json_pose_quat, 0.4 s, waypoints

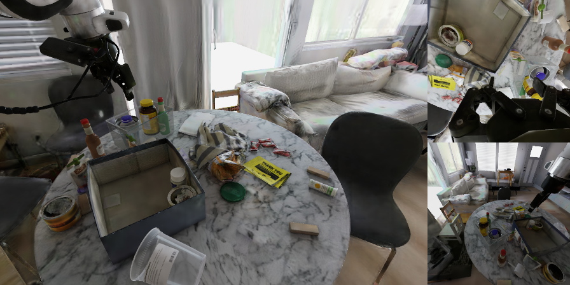R 545 41 316, 20 5 -98, -7 100 3, 80. Camera 230 -506 551, 67 47 -57, 57 -82 0
{"arm": {"position": [0.545, 0.041, 0.316], "rotation": [0.102, -0.033, 0.994, 0.020], "gripper": 0.080}}

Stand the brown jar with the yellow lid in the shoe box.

{"arm": {"position": [0.672, 0.161, 0.264], "rotation": [0.125, 0.056, 0.991, -0.003]}}
